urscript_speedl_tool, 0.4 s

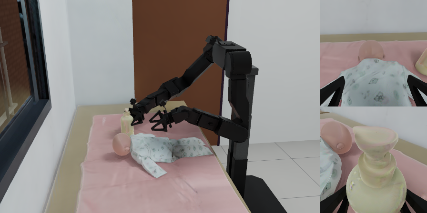R -187 742 1761, -56 34 -76, -80 1 60, 70. L -39 666 1556, -93 34 -12, -12 0 99, 99. Camera 832, 0 34 94, 100 0 0

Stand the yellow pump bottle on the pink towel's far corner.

speedl(in_tool([0.070, 0.077, -0.069, -0.14, -0.01, 0.04]), a=5) # right
rq_move(128) # right
speedl(in_tool([0.000, 0.000, 0.000, 0.00, 0.00, 0.00]), a=5) # left
rq_move(2) # left
